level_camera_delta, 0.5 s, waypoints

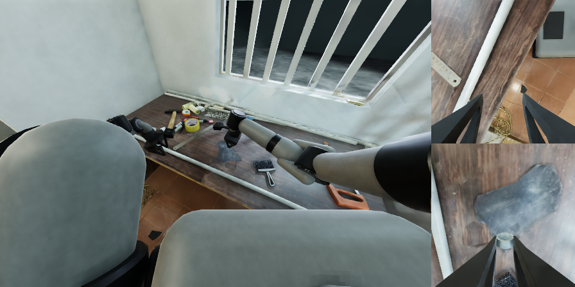R 77 531 505, -15 99 7, 44 0 90, 20. L -252 505 445, 34 94 1, -2 1 -100, 50. Base. Camera 622, 0 72 70, 100 0 0

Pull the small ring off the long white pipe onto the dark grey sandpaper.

R503506504501500499480 L500500500500500500501 B503502503
